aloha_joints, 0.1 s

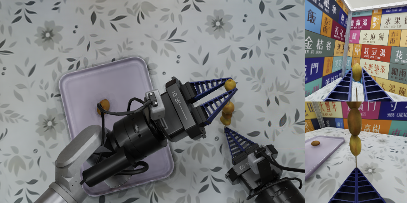R joints 14 -30 24 -94 13 -18 -62, 349 -149 54, 85 49 -19, 50 -87 0, 2. L joints -24 19 -39 -83 -14 -38 41, 386 -120 292, 36 -84 41, -93 -34 14, 20. Camera 134 28 1151, 26 -1 -97, -3 -100 0
[-0.419, 0.332, -0.685, -1.452, -0.243, -0.659, 0.720, 0.19, 0.242, -0.526, 0.422, -1.644, 0.225, -0.315, -1.079, 0.02]

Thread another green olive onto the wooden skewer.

[-0.428, 0.321, -0.684, -1.427, -0.243, -0.672, 0.724, 0.14, 0.242, -0.526, 0.422, -1.644, 0.225, -0.315, -1.079, 0.00]
